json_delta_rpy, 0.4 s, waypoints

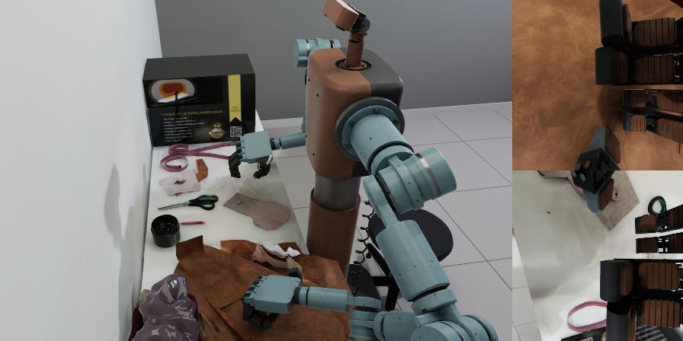R 265 -198 104, -9 -25 -96, -91 40 -2, 48, tips -73 -71 110, -82 -128 117, -60 -142 115, -14 -81 61, 5 -92 53. L 259 338 33, -9 18 -98, 99 -8 -11, 20, tips -71 83 100, -70 110 106, -48 122 106, -12 83 62, 8 92 53. Camera 356 1006 943, -8 -82 -56, -99 10 0

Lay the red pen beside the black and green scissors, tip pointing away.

{"right": {"position": {"x": 2.4, "y": 3.2, "z": 1.7}, "rotation": {"roll": 0.1, "pitch": -0.1, "yaw": 0.1}, "grip": 0.35, "thumb": {"thumb_x": 0.0, "thumb_y": -0.2, "thumb_z": -0.2}, "index": {"index_x": 0.4, "index_y": 0.8, "index_z": -0.2}, "middle": {"middle_x": 0.4, "middle_y": 0.9, "middle_z": -0.1}, "ring": {"ring_x": 0.0, "ring_y": -0.2, "ring_z": 0.5}, "little": {"little_x": 0.0, "little_y": 0.0, "little_z": 0.1}}, "left": {"position": {"x": -5.1, "y": -0.2, "z": -0.5}, "rotation": {"roll": 0.0, "pitch": 0.5, "yaw": -0.2}, "grip": 0.13, "thumb": {"thumb_x": 0.0, "thumb_y": 0.2, "thumb_z": -0.2}, "index": {"index_x": 0.2, "index_y": -0.4, "index_z": -0.2}, "middle": {"middle_x": 0.1, "middle_y": -0.2, "middle_z": -0.1}, "ring": {"ring_x": 0.0, "ring_y": -0.2, "ring_z": -0.5}, "little": {"little_x": 0.0, "little_y": -0.1, "little_z": -0.3}}}
